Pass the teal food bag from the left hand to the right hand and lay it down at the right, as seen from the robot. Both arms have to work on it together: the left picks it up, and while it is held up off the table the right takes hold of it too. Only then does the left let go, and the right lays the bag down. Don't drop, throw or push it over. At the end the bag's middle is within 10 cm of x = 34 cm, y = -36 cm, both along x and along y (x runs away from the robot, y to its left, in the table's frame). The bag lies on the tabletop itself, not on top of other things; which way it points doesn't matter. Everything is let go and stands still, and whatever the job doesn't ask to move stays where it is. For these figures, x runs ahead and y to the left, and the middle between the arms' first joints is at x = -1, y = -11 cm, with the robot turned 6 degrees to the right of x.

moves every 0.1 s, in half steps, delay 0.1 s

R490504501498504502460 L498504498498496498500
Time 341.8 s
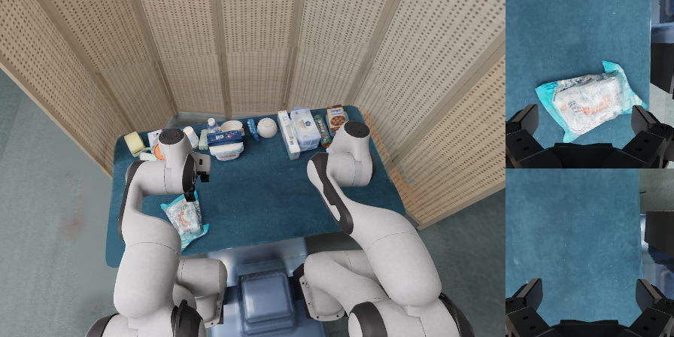C562 R571733361498600501503501400085e575648242 L444734353499600496506496400085e450647238

R480508502498506502460 L496506496497492494500
R456518504495514507460 L489514491493482489500
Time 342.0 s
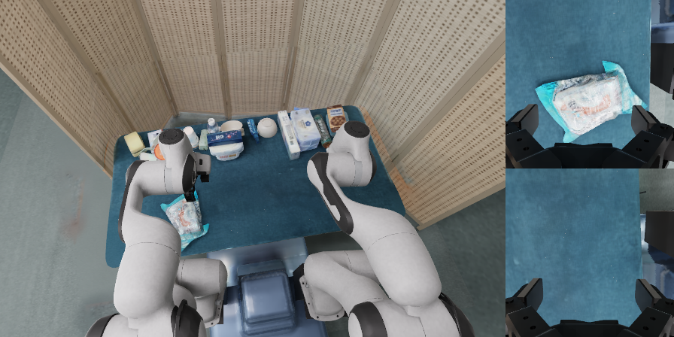C562 R571733361498600501502501400077e575648242 L444734353499600496506496400085e450647238

R431526509491520509460 L484520485490474483500
R399542512487528513460 L480532478485462475500
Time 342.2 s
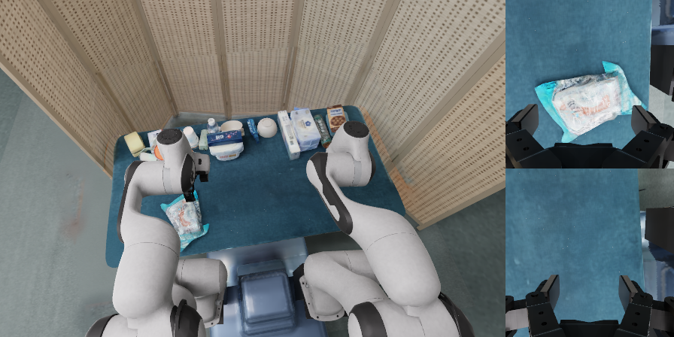C562 R569733361497600500499500400050e574648242 L443735353501600495509495401085e450647238

R379554518483534516460 L477544472481456470500
R358566524480542518470 L473554469476446464500
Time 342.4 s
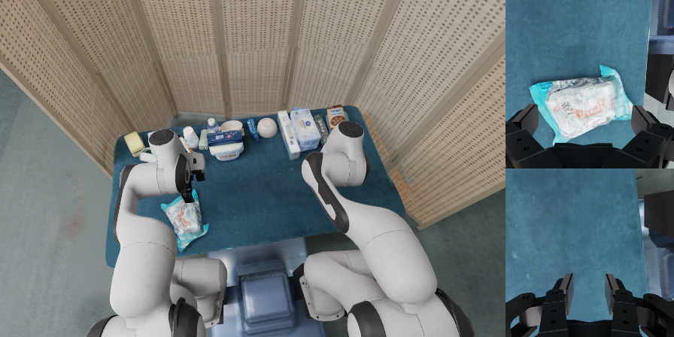C562 R562734361494600499492499400023e574647244 L442736351507600494517493402085e450647238

R344574528476548519484 L469560467472440461500
R334576531474550521500 L468562465472436457500
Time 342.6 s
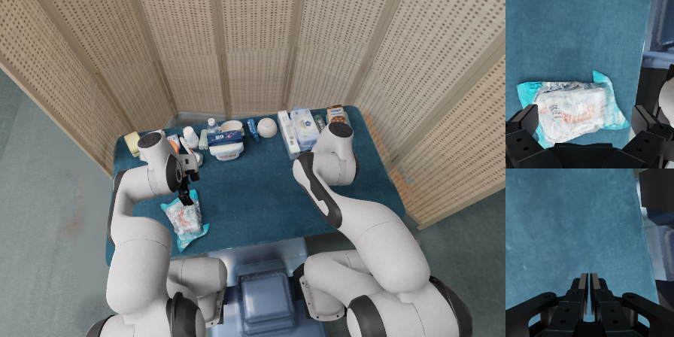C562 R552738362489599497481494402003e574645249 L439739349517598491529487405085e450646240

R330576533474550521500 L466560465470436457500
R331574535474550523500 L469560467471436455500
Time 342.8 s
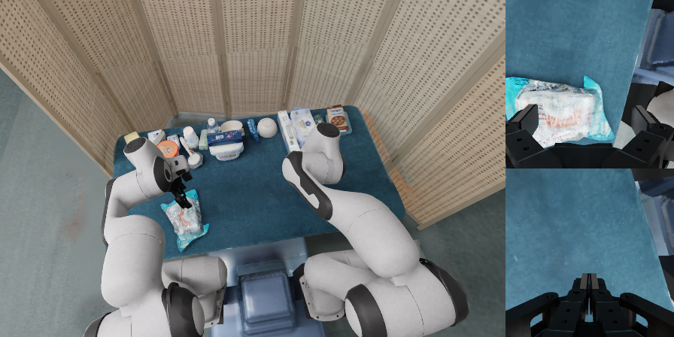C562 R537744363481598493467487407002e572642257 L436744346531594489544475414085e449645244

R331574535474552523500 L469558467471434455500
R330574533474552523499 L471558467471434455500
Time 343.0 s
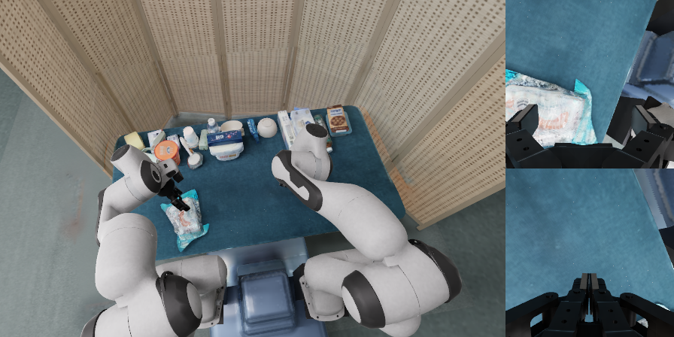C562 R525749365474596491456480413002e571641265 L433747344543590490554465423085e448643248

R330576533474552521499 L471556467469434455500
R328576531474552521499 L471556467469436455500
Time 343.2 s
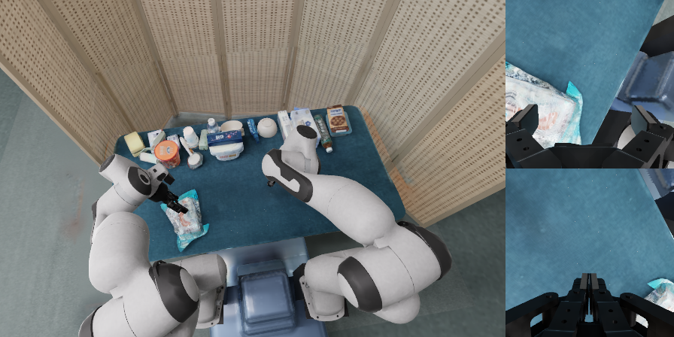C562 R513753367468594490446473420002e569640274 L430751341554584493562455436085e447642252

R326576531474552521499 L469556469469436455500
R326576531474552523499 L469556471471436455500
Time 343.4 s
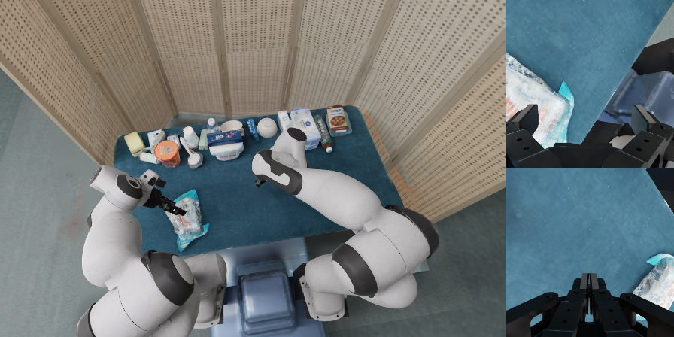C562 R504757368463592489440467427002e567640280 L428754339561579496565447445085e445641255

R326578531474552523499 L467556471471436455500
R326580531474552523499 L467556471471436455500
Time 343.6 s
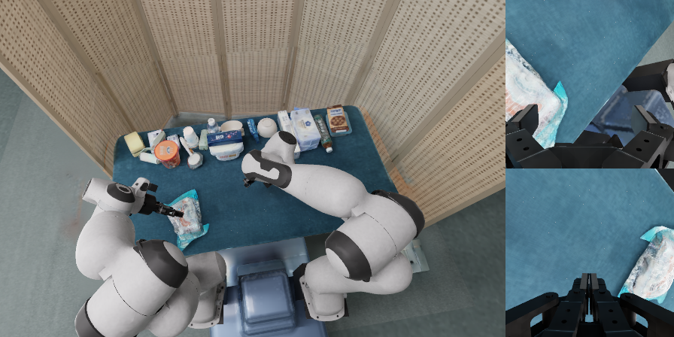C562 R488762370455589490432458440002e563641290 L425758336571570504566435463085e442640262

R326580531474552521499 L465554469471436455500
R326582533474554521499 L463554472471436455500
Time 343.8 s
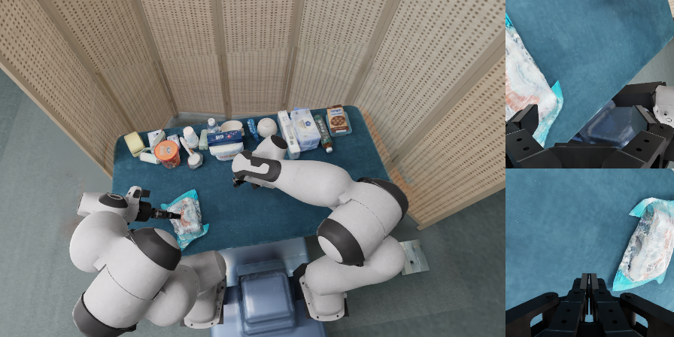C562 R479765371450586491428453449002e560642297 L423761334576565510565428474085e440640266

R324582534474554523499 L459554472471436453500
R324582534476554522499 L457554474471436453500
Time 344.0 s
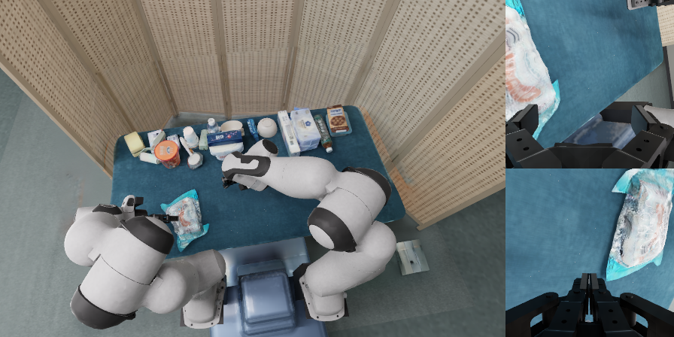C562 R464771373443582494424445465002e554647307 L420765331580555522558419492085e435640273

R324584534476554522499 L453556473471438453500
R335580535476552521499 L455554474474442456500
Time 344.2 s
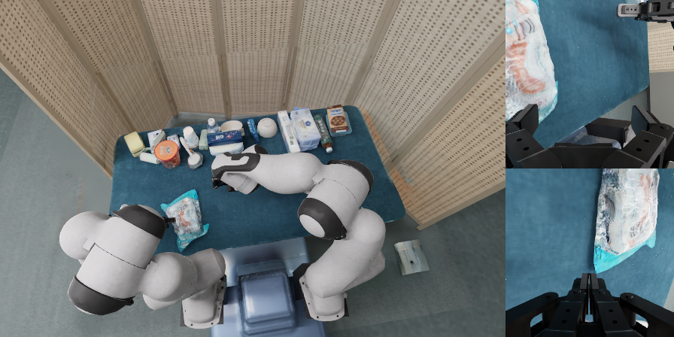C562 R455774374439579497424440474002e550650313 L418768330582549530551414503085e432641278

R343576534478548518499 L455552476474446458500
R367568533481542516499 L462544480478454464500
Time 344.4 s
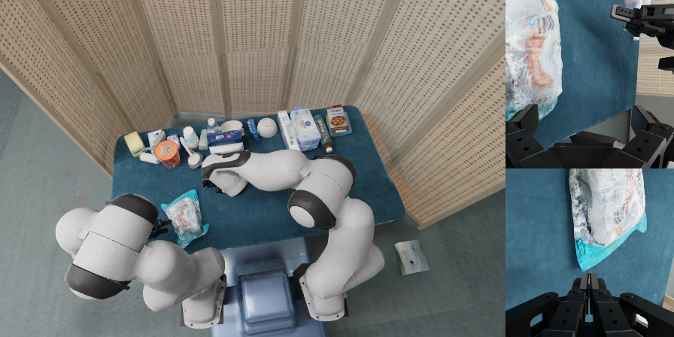C562 R441780375434575501425434490002e543658321 L414772327580542542538409518085e425644286

R385560532485536514499 L466538483481460470500
R412548527489526511499 L473528489485470475500
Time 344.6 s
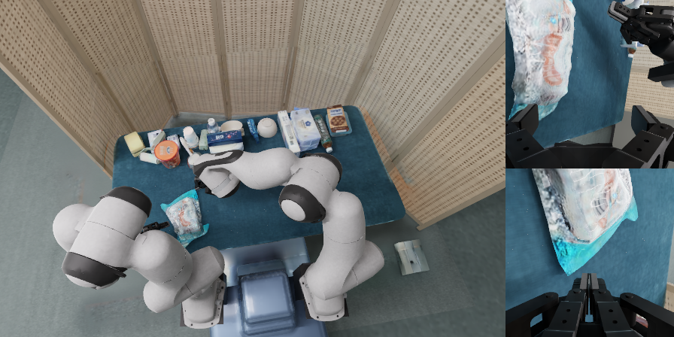C562 R434782377432573504426432498002e539663325 L413775326579539547531408524085e422645289

R434538523493520509499 L479520494490476481500
R458528518496514504499 L486512499495484486500
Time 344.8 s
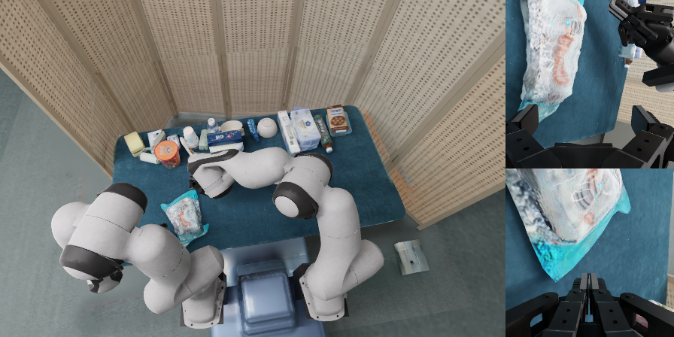C562 R427786378430571506429430506002e535668329 L411777325577537552524408530085e418648293

R475520513500508502499 L488506501497490490500
R485516508 L490502503497494492500
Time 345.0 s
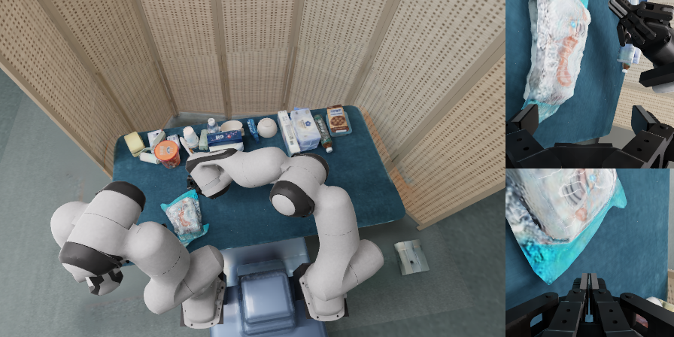C562 R426786379430571507430429508002e534670330 L411778324577536553522407531085e417648294

R488512503 L492502503497494492500
R490512501 L492502503497494494500
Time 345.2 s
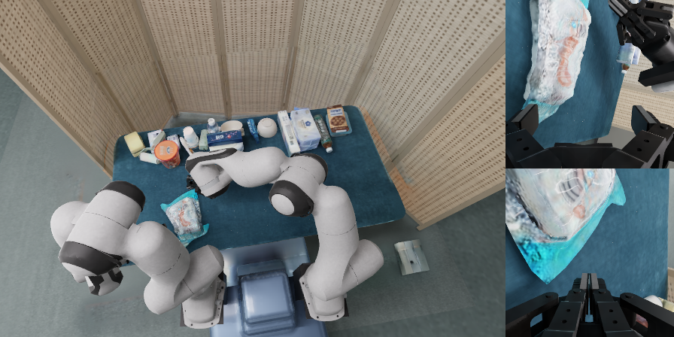C562 R425786380430571507430429508002e534670330 L410778324577536553522407531085e417648294

R490514501 L494502503499496494500
R490514499 L494504501499496494500
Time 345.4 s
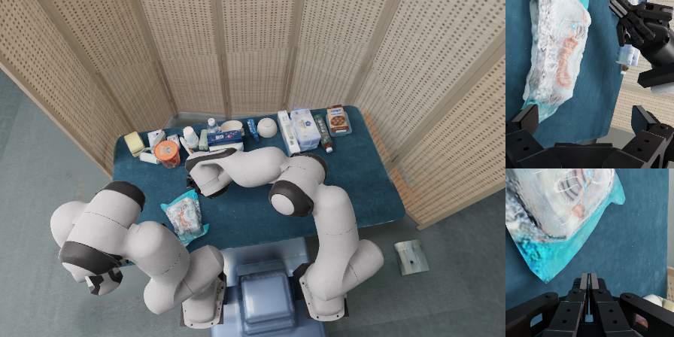C562 R425787380430571508430429508002e534671330 L410777325576535554520407532085e417649294

R492512501 L496504500
R494508503 L496506498
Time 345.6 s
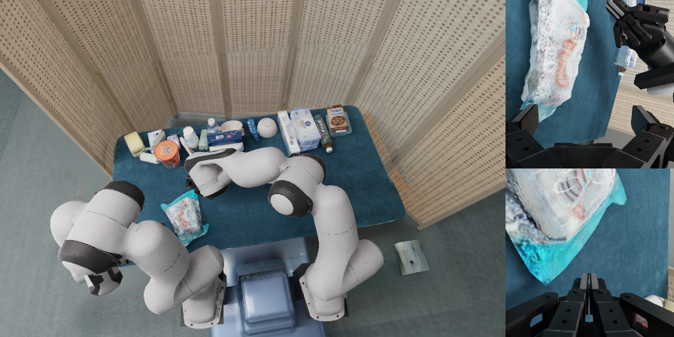C562 R425787380430571508430429508002e533671331 L410777325576534555519407532085e416649295

R498502502
hold
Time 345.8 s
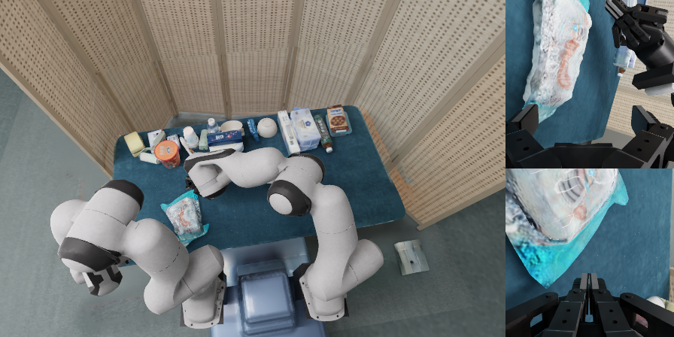C562 R424789380430571508430429508002e533672331 L409778325576534555518407533085e415650296

R502496502
R502496500 L502496502
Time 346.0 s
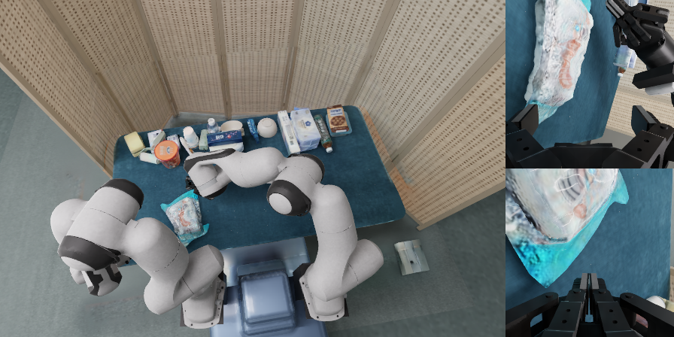C562 R424789380430571509430429509002e533673331 L409778324577534555517407533085e415650297

R502496500 L502496502
R504496498 L502496502
R504496498 L502496502
R504496498 L502496502
R504496498 L502496502
R504496498 L502496502
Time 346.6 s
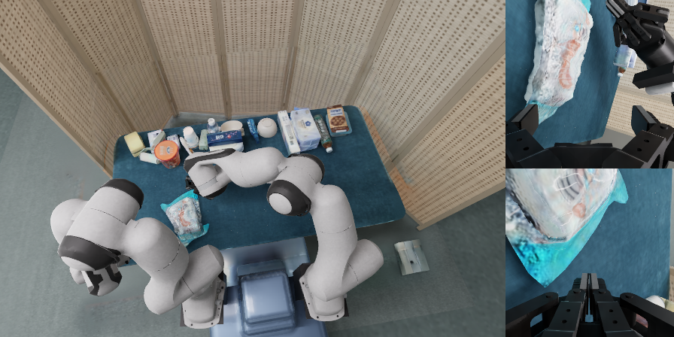C562 R424789380430571509430429508002e533673331 L409778325577534555518407533085e415650297

R504504498 L502502502
R504512498 L502508502
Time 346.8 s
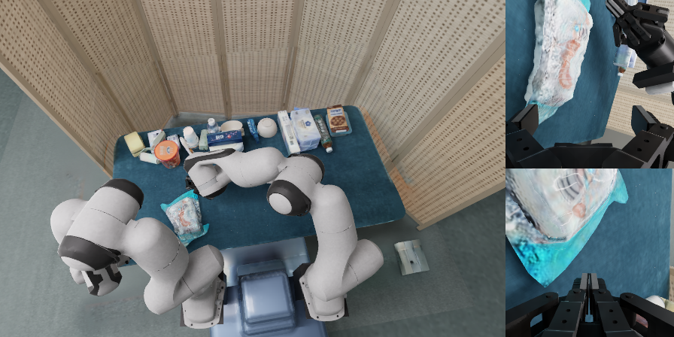C562 R424789380430571509430429509002e533673331 L409778325577534555518407532085e415650297

R504530498 L502524502
R502548500 L504538500
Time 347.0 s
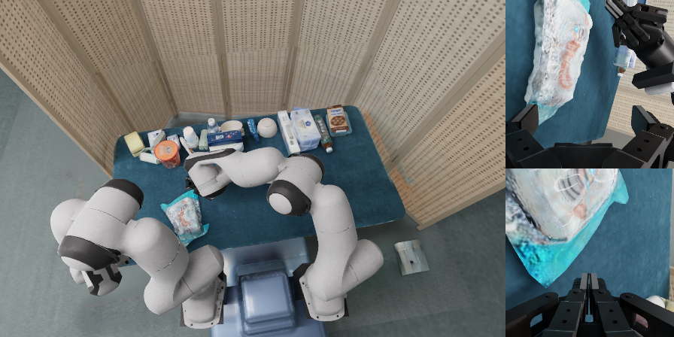C562 R424789380430571509430429508002e533673332 L409778325576534555518407532085e415650297

R500560502 L504554498
R497566508 L505566493
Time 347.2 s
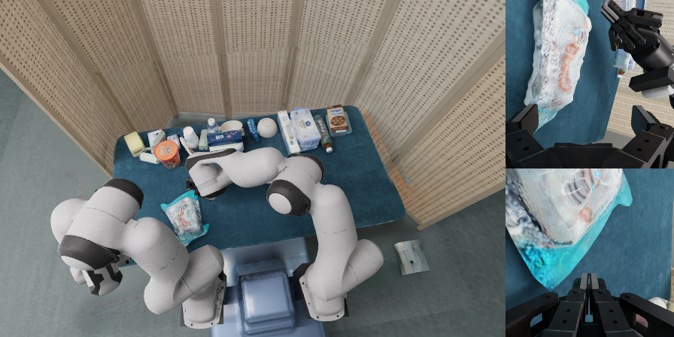C562 R425792378430571508430429508002e532674332 L409779326576533556518407531085e414651298

R493560515 L503564492
R490552519 L499560492494504501500
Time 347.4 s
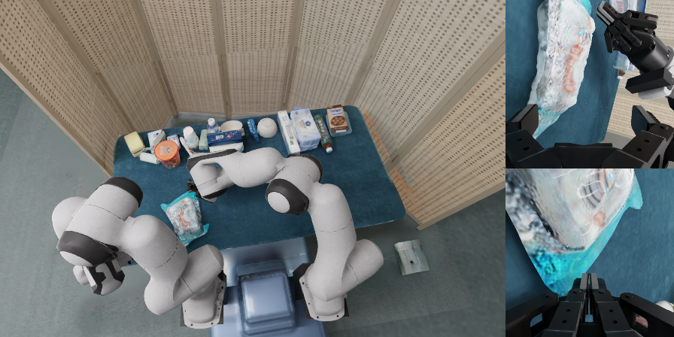C562 R425796378430571508429430508002e532676334 L410783326576533557518406530085e412653301

R488542519 L497546492494504501500
R489538515 L495532494
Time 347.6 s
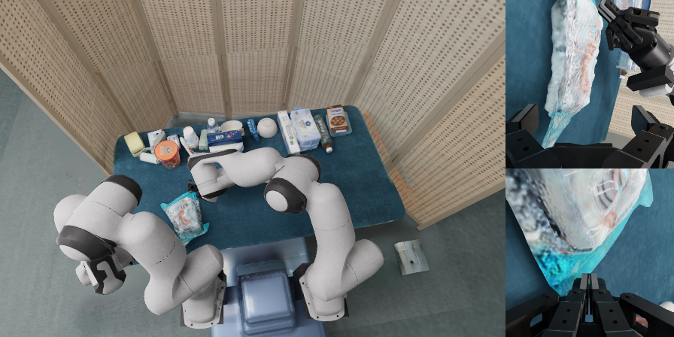C562 R425797379430571508430429508002e531678334 L410785325576533556518406531085e410655303

R491534511 L494524497
R493532507 L494518497
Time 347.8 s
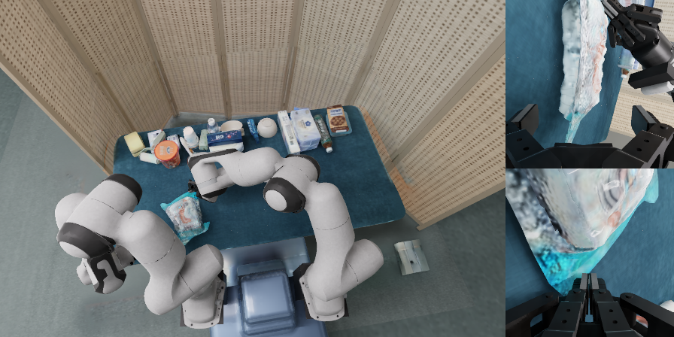C562 R425798380430571509430429508002e531679335 L410786325576533556518407531085e409656304

R493528507 L496518496
R492526505 L498518496
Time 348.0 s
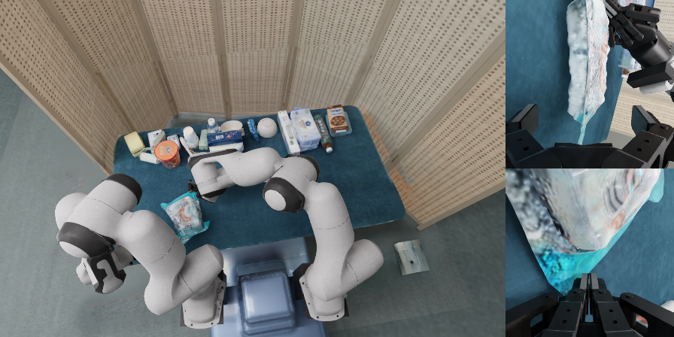C562 R424799380430571509430429509002e530680335 L410786325576533556518407531085e409656304

R492524505 L498518496
R492524505 L500514496
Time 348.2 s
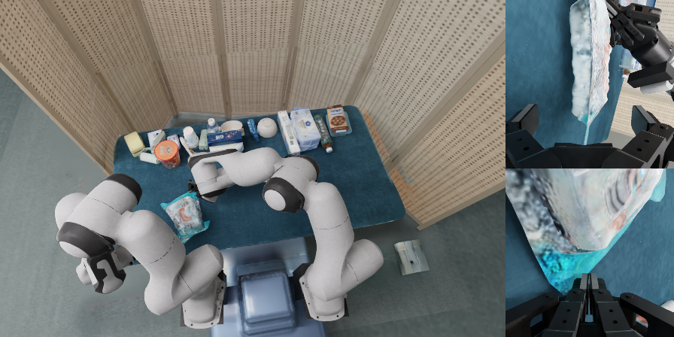C562 R424799380430571509430429509002e530680335 L410787325576534555518407532085e409656304

R494524505 L500510498
R494524505 L500504498
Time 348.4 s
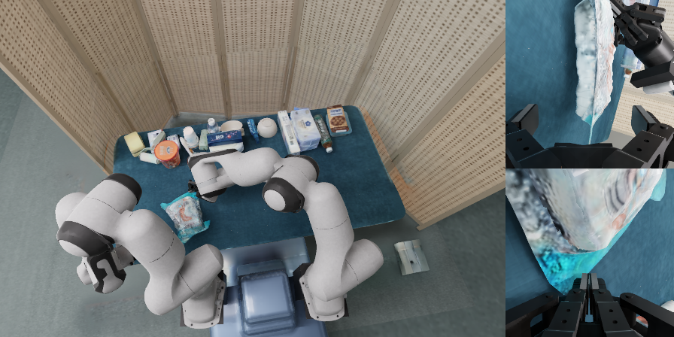C562 R424799380430571509430429508002e530680335 L410788325576534555518407532085e408657305

R494522503
R496518500
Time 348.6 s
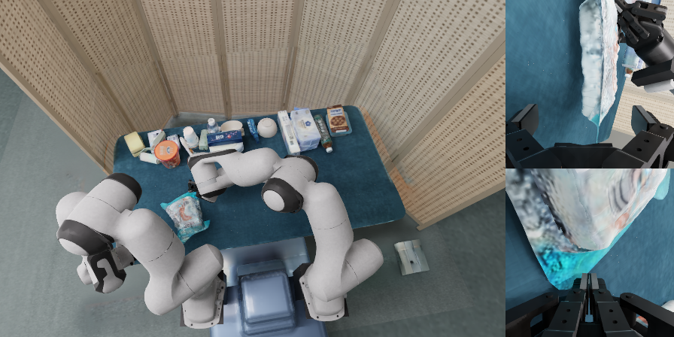C562 R424800381430571509430429508002e530681336 L410789324577534554518407533085e408658305

R498512496
R499508494
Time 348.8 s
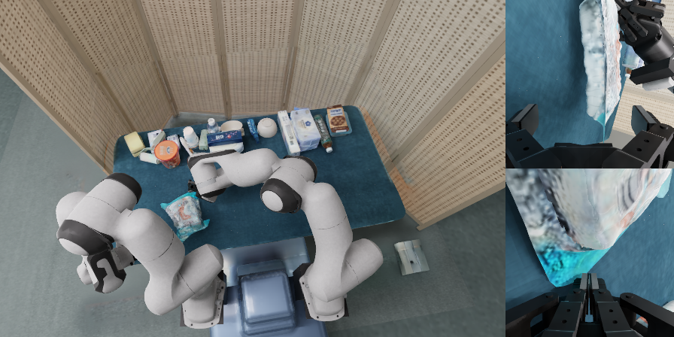C562 R423802382430571509430429508002e529682336 L410789324577534554518407533085e408658305

R501504494
R504502496
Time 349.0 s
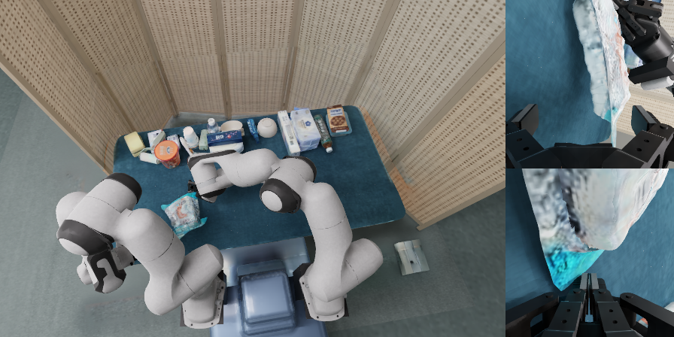C562 R423802381430571509430429508002e529682336 L410789324577534554518407533085e408658305

R504500496
R504500496
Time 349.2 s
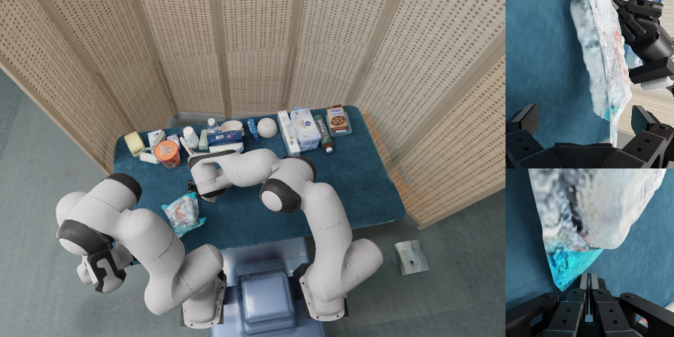C562 R423802381430571509430429508002e529682336 L410789324577534554518407533085e408658305

R504500496
R504500496
R504500496
R504500496
R504500496
R504500496
R504500496
R502500496 L503496510498498498500
R502500496 L506494516493496495500
R502500496 L521494532491494493500
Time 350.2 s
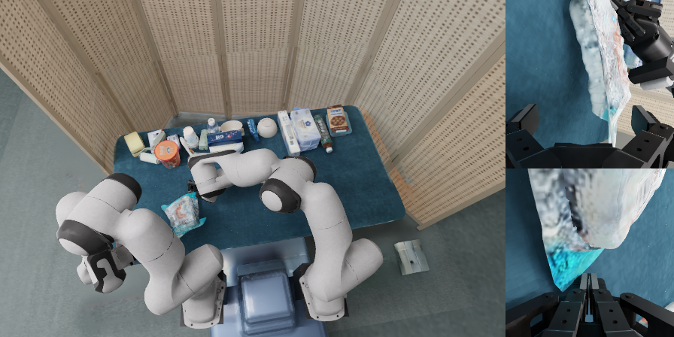C562 R423802381430571509430429508002e529682336 L409789325576534555518407533085e408658305

R502500498 L537494545487494489500
L560496554489496491500
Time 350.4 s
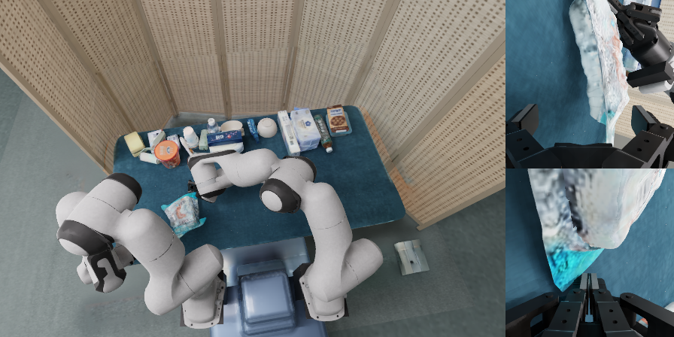C562 R423802381430571509430429508002e529682336 L410788327576534556516407534085e409657305

L574502557489498495500
L575504551493500495500
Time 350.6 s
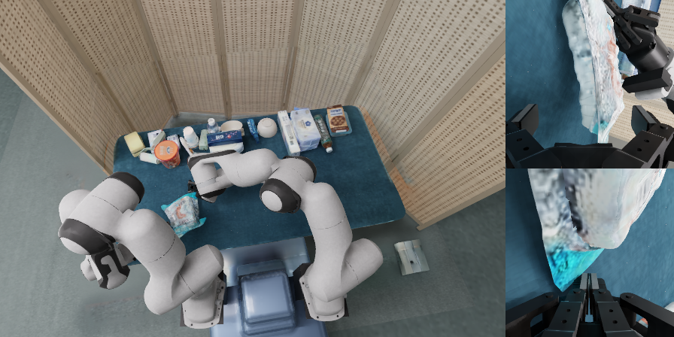C562 R423802381430571509430429508002e529682336 L413788330576533556514408535085e410657306

R502500500 L573502545497500492500
R500500500 L555500531499500490500
